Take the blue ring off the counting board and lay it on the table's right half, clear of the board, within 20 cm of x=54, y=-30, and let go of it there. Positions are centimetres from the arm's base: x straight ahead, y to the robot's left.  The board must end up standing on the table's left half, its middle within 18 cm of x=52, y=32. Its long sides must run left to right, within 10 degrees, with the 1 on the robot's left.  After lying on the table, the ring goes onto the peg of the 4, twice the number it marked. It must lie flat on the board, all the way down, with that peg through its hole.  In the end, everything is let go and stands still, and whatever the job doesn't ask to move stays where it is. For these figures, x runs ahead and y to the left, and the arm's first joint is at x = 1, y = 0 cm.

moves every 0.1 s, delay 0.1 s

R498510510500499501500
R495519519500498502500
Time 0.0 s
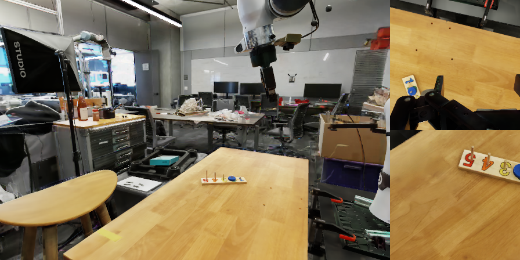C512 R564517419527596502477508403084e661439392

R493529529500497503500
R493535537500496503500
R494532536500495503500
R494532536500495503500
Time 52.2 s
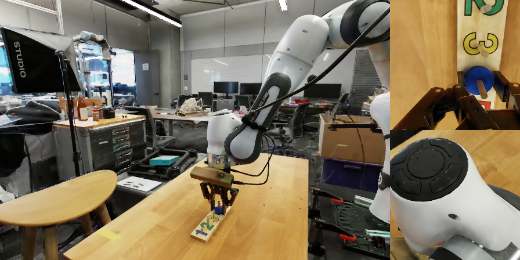C512 R522614418500600500413500549038e600465394

R500501500500500500531
R500500500500500500531
R500500500500500500523
R500500500500500500514
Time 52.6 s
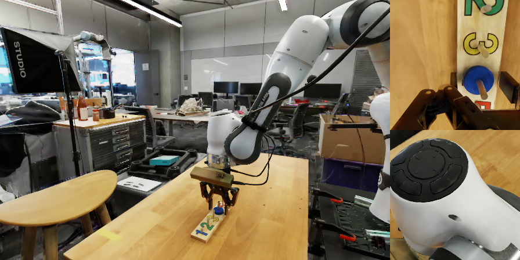C512 R522614418500600500413500549063e600465394

R500500500500500500505
hold
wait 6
R500491500500500500508
R500482500500500500508
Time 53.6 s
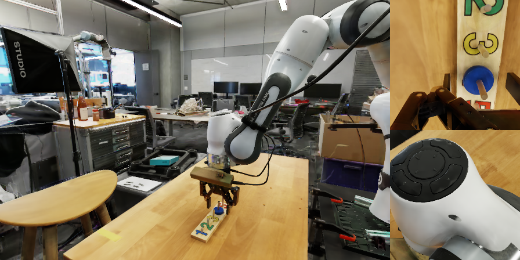C512 R522614418500600500413500549070e600465394

R500468500500500500514
R502454500500500499508
R506445500500500498506
R509440500
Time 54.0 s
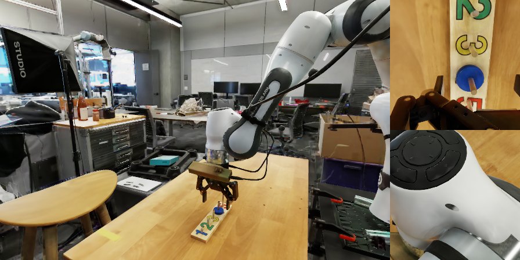C512 R519606418498600499413499548084e603462394

R511446499
R514453499501501497500
R515465499501502497500
R516475499501502497500
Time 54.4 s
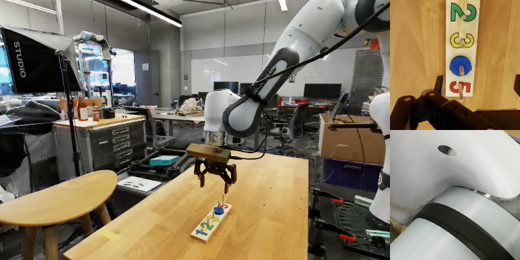C512 R518593418498600498412499547084e610456395

R517484499501503497500
R517490499502503497500
R517493499502503497500
R516493499502502497500
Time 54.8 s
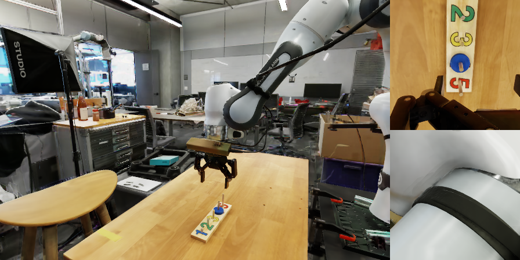C512 R518590418498600498412499547084e612455395

R515493499502502497500
R515492500502502497500
R513493499501502498500
R509494499
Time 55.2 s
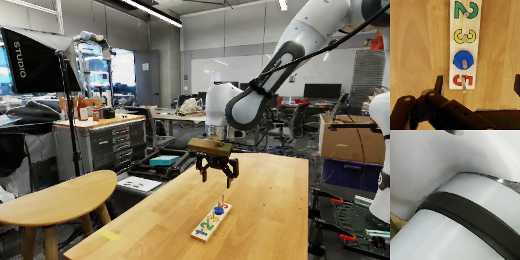C512 R521590418500600500412500548084e613454395

R505496499
R502499500
hold
R498502501
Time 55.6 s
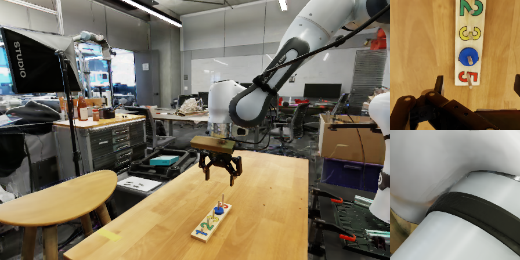C512 R523588418500600499413500549084e615453395

R498502501
R498502501
R498502501
R497502501
R497502501
R497502501
R497502501
R497502501
R497502501
R497502501
R497501501
R497500501
R498500500
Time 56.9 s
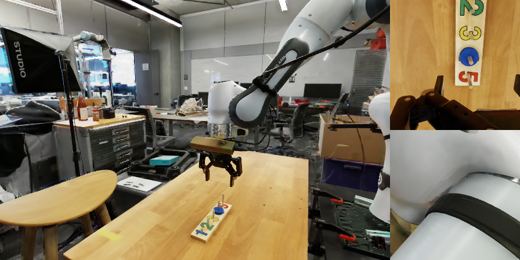C512 R522589418500600500413500549084e614453395

hold
hold
hold
hold
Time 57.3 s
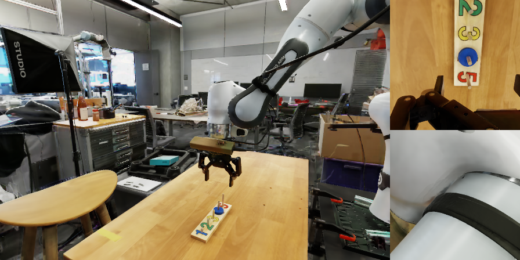C512 R522589418500600500413500549084e614453395

hold
hold
hold
hold
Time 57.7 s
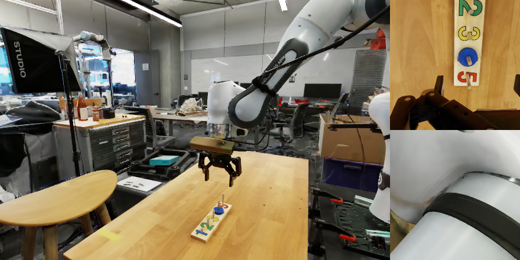C512 R522589418500600500413500549084e614453395

hold
hold
hold
hold
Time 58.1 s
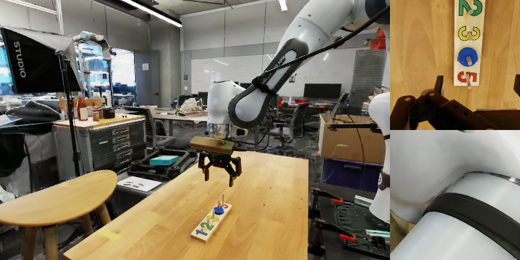C512 R522589418500600500413500549084e614453395

hold
hold
hold
hold
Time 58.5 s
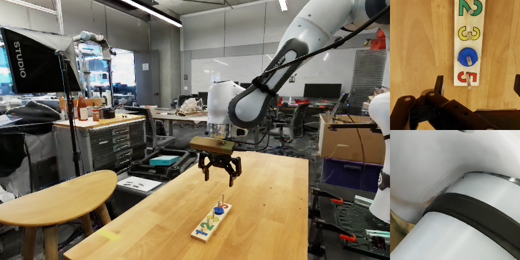C512 R522589418500600500413500549084e614453395

done
